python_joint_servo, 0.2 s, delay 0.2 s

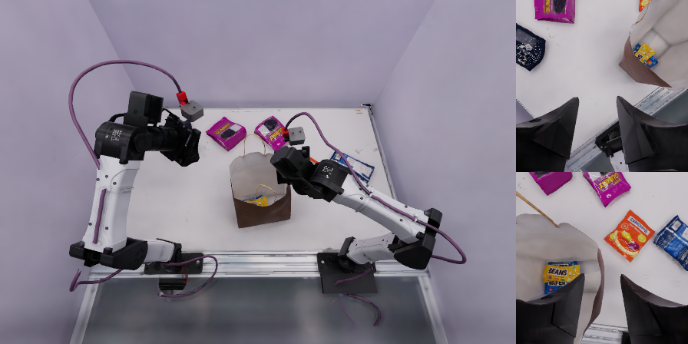R joints 58 75 79 -55 38 34, 241 -91 275, 78 9 -61, 15 -99 5, 49. L joints -14 77 109 -83 17 19, 247 205 361, 51 -42 -75, -63 -78 1, 53. Camera -163 14 969, 49 -1 -87, -1 -100 1
right.servo_j([1.007, 1.313, 1.386, -0.966, 0.669, 0.596])
right.gripper.move(0.049)
left.servo_j([-0.245, 1.348, 1.908, -1.456, 0.290, 0.326])
left.gripper.move(0.053)

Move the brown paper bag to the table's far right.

right.servo_j([0.989, 1.343, 1.324, -0.861, 0.682, 0.608])
left.gripper.move(0.054)
